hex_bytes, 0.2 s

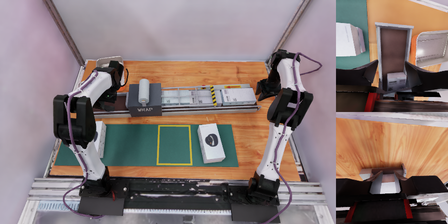R 457 803 559, 15 99 -3, 4 -4 -100, 36. L -306 762 511, -58 80 15, -4 -21 98, 86. Camera 855, -2 86 51, 100 2 0

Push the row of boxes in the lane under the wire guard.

7807F77F180B7A9820945800800800800800800002
